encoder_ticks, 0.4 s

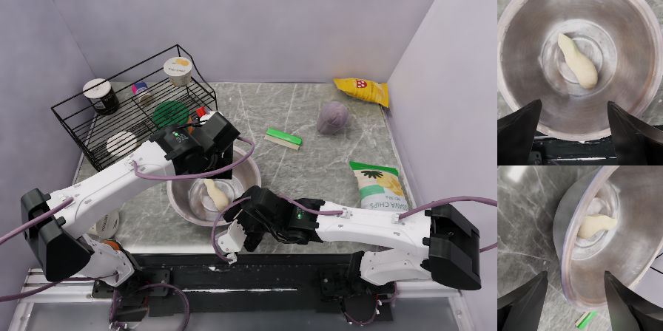R joints 67 77 46 -18 -2 -70, 160 11 127, 23 63 -74, 57 53 63, 65. L joints -49 87 81 -62 -23 -41, 251 93 206, 54 -2 -84, -5 -100 -1, 74. Camera -123 8 861, 51 -2 -86, -1 -100 2
2809,2924,2568,1848,2030,1248,65,1492,3033,2974,1347,1781,1585,74

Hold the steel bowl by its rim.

2798,2956,2551,1891,2025,1247,65,1492,3033,2974,1347,1781,1585,74
